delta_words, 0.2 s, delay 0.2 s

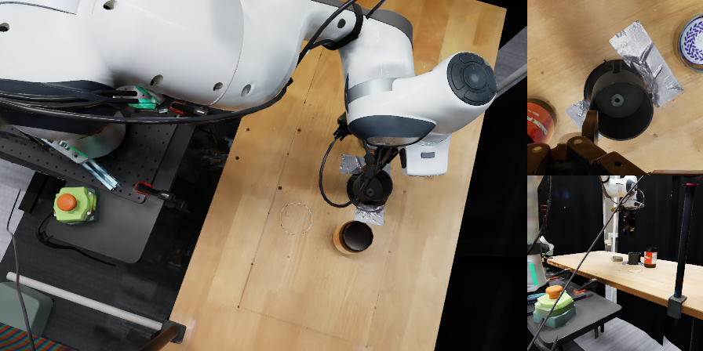R 244 770 222, -1 100 1, 69 0 72, 87. Camera 949, 0 98 22, 100 0 0

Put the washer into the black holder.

done
